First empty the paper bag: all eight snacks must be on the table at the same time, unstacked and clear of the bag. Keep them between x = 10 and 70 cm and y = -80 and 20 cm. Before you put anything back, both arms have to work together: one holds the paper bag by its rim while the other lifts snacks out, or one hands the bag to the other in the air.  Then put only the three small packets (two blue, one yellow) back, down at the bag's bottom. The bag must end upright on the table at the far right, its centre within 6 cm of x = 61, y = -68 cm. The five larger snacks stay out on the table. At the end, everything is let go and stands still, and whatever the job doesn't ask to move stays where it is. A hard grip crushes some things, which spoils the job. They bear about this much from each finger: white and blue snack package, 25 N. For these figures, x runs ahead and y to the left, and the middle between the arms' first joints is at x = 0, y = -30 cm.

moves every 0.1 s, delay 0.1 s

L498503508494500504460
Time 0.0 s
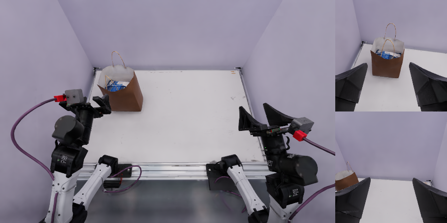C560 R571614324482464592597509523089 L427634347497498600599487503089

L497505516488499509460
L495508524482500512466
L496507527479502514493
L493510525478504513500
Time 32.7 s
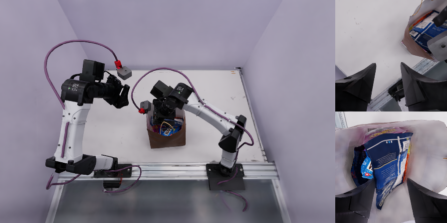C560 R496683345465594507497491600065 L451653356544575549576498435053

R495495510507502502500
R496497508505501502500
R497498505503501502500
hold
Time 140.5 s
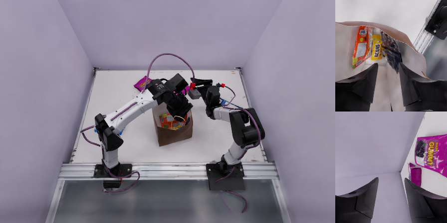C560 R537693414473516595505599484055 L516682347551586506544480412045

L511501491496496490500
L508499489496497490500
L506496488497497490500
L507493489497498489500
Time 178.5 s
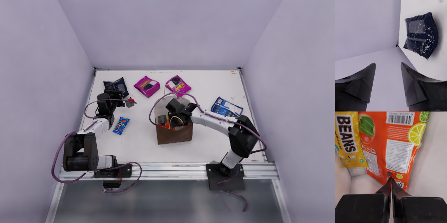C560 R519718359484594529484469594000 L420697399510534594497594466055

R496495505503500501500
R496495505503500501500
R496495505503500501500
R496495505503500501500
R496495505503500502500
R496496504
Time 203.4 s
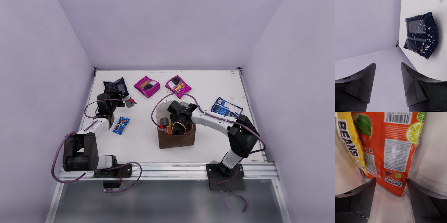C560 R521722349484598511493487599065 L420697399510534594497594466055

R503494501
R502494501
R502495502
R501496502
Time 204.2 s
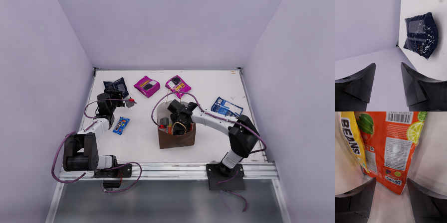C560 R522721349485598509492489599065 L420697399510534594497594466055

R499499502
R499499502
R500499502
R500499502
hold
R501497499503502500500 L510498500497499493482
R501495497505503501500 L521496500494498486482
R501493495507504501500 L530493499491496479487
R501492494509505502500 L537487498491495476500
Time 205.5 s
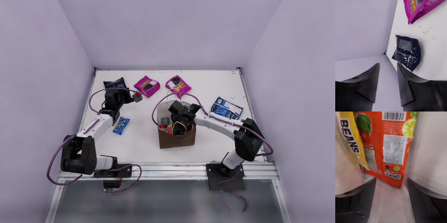C560 R523718349484597517495482598065 L435694399517542589523586455038

R500504494 L533486475485487474500
R500504494 L533485472485487475500
R500503495 L531484468485486475500
R499501496 L528483465485485476500
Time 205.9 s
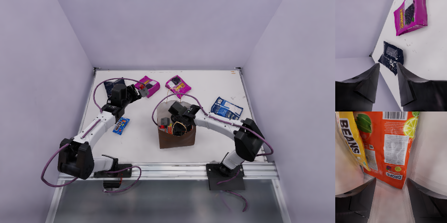C560 R523719348485597518496482598065 L447689394521548585545573448038

L517487471488487482500
L515486469489487483500
L514485467488487483500
L513485470490489486500
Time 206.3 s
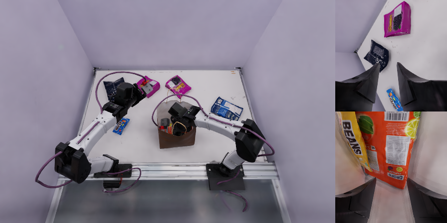C560 R522719347484597518497481598065 L455686386522554581562557446038

L514479467491488485500
L512479464491486484500
L510482466491487486500
L509479463491487485500
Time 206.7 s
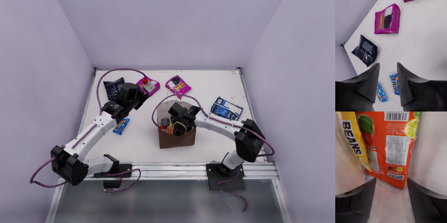C560 R522719347484597518497481598065 L461681377523558578573543447038

L505478460491485485500
L503480462491486487500
L501478459491485486500
L497478457491484486500
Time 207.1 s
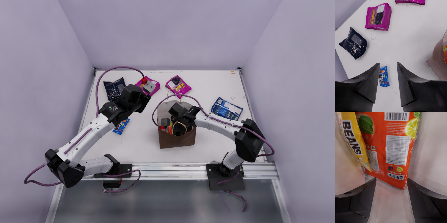C560 R522719347484597518497481598065 L466675367524561576582528451038

L495481460491485488500
L495480457492483488500
L494481456492481488500
L494485462493483490500
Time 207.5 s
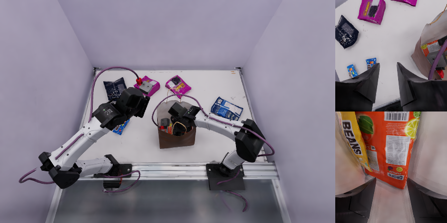C560 R522719347484597518497481598065 L468669356525563574590514458038

L501490465493480491500
L507494468493477492500
L508497476494480495500
L513504484495480498500
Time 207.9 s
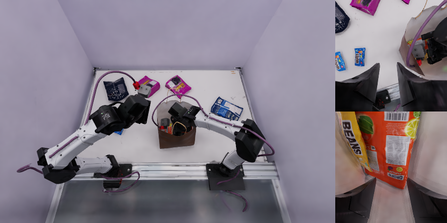C560 R522719347484597518497481598065 L473665344523566572595501468038

L510509492496480501500
L513506494498481502500
L509503496500486502500
L504502498501487502500
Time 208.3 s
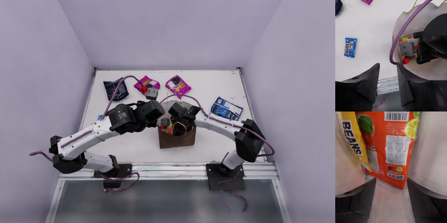C560 R522719347484597518497481598065 L481668341514570570598499481038

L500500499502489502500
L502497499502490502500
L503499500502492502500
L501500500502493503500
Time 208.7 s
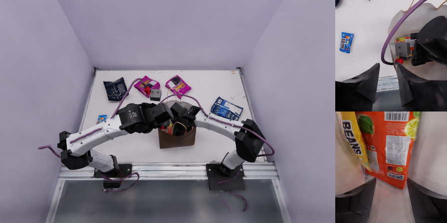C560 R522719347484597518497481598065 L485669340509571570599497489038

L499500500502494504500
L500498500503494504500
L501498500503494504500
L499498500503495504500
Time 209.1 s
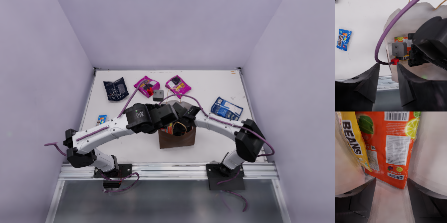C560 R523719347484597518497481598065 L488670339507572569600497493038

L495497501503496504500
L492496502503497504500
L491495502503497504500
L491495502503498504500
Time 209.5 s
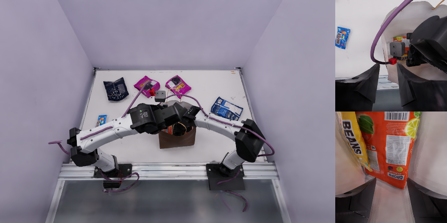C560 R523719347484597518497481598065 L489671339505572569600497496038

L492496503504498504500
L493497502503498504500
L495499502502499503500
L497499501
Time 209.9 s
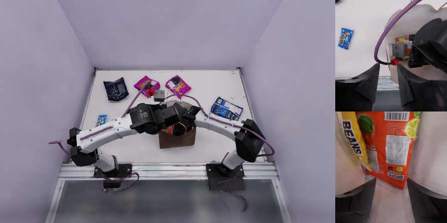C560 R523719347484597518497481598065 L487670339502571570600500497038

hold
hold
hold
hold
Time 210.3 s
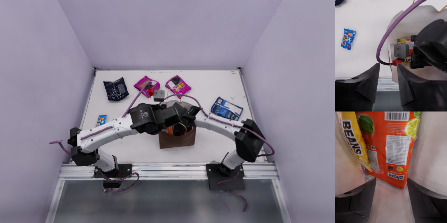C560 R523719347484597518497481598065 L487670339501570571600501498038

hold
L501510503499497499500
L501518505498494500500
L501521506498493500500
L501525506498493500500
L501525506498493500500
L500522506498493499500
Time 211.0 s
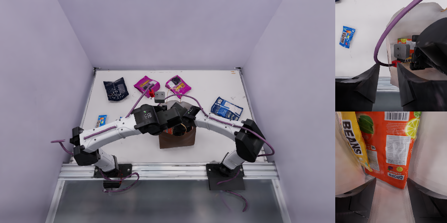C560 R523719347484597518497481598065 L487674340498571570600502501038

L500517506499494499500
L500516505499495499500
L500516505499495499500
L499517505498495500500
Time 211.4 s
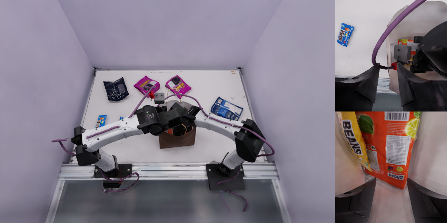C560 R523719347484597518497481598065 L487677340496572570600501505038

L499518505498495500500
L499518505498495500500
L499516503498496500500
L499512503499497500500
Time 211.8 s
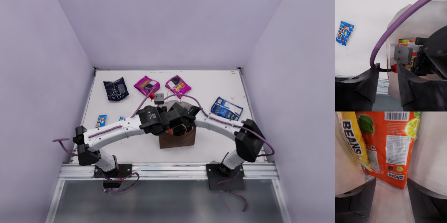C560 R523719347484597518497481598065 L487679341494572569600501508038

L499510503499497500462
L499509502499498500462
L498509502499498501474
L498509502
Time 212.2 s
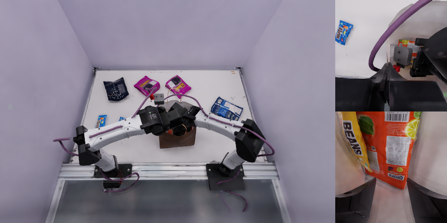C560 R523719347484597518497481598065 L487680341494572569600500509002

L498509502
L498508502
L499508501
L499508501
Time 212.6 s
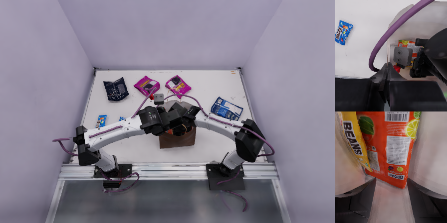C560 R523719347484597518497481598065 L487680342494572570600500510002

L499508501
L499507501
L499508501
L499508501
L499508501
L499507501
L499508501
L499507501
L499507501
L499508501
L499507501
R499503505505500500511 L499507501
R499506510510501500511 L499507501
R498506510510501500509 L499508501
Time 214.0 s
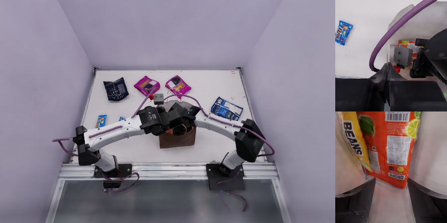C560 R523719347485597519497480598071 L487680342494572570600499510002

R496501509509501501500 L499508500
R495500506505500502500 L499508500
R496503505503500502500 L499507500
R496506503 L499507500
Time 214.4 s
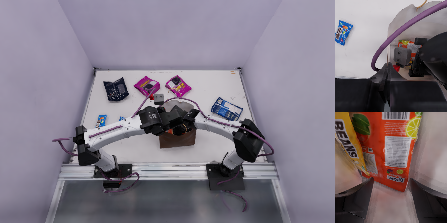C560 R523722348486596523497476597075 L487680342494571570600499510003

R496507503 L499507500
R496507503501500501500 L499507500
R496508502 L499507500
R497510501 L499508500
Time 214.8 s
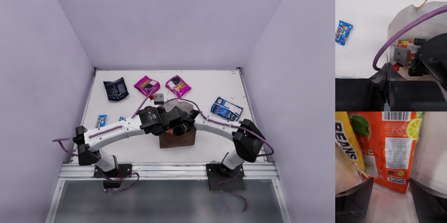C560 R523724348486596524497475597075 L487680342494571570600499510003

R497510501500500501500 L499508500
R498508500 L499508500
R498506500 L499507500
R498504500 L499507500
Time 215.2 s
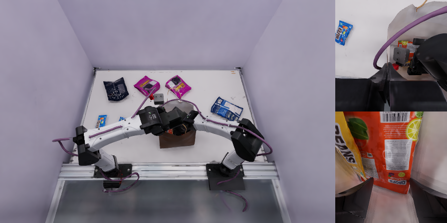C560 R523725349485596524497475597076 L487680342494571570600499510003

R499504500 L499508500
R499503500 L499507500
R499503500 L499507500
R499503500 L499507500
R499502500 L499507500
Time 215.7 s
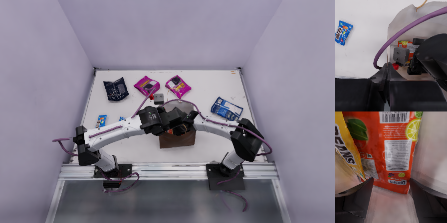C560 R523726349485596524497475597076 L487680342494571570600499510003

L499507500
L499508500
L499508500
L499507500
L499507500
R500493498497500500487 L499508500
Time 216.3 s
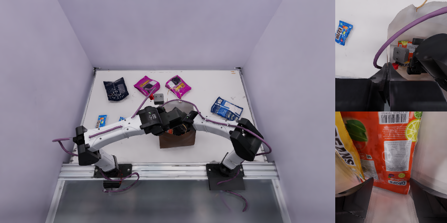C560 R523726349485596525497475597076 L487680342494571570600499510003

R501486497494499499487 L499507500
R502480496492499499489 L499508500498499502532
R502474496490499500500 L499508500498499502532
R501478498494499501500 L499494498499503501528
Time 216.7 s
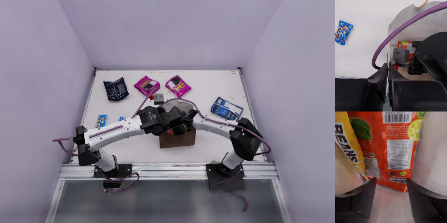C560 R523725347486597520496479598063 L487681342492572569599501511018

R502483500496499501500 L501473494501509499500
R502489500 L496455493502516498500
R501490502 L492442494502522497500
R499489504 L480442498501526498511
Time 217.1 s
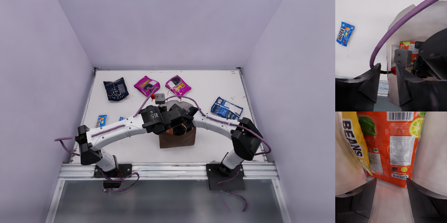C560 R523722346487598515495484599062 L487680343493572569600503507033

R498489506 L473446502500529498511
R498475504496500501482 L469455507500530499508
R499463500491499499482 L474462509500531499500
R500464497490499498487 L485472505500528500500
